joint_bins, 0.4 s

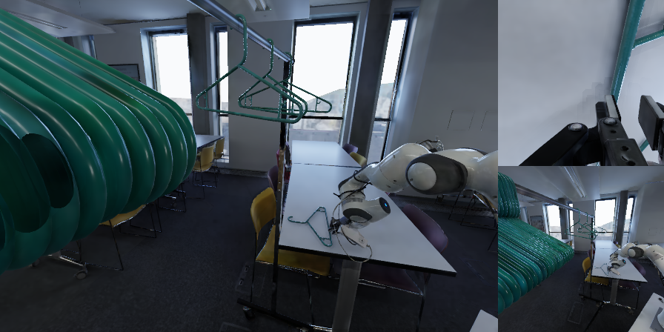R joints -14 52 -4 -91 114 169 -71, 709 -263 30, 66 -6 -75, 62 60 50, 22. Camera 138 657 681, 79 -54 -29, -56 -83 1

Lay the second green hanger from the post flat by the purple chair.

127 128 129 128 128 128 126 65
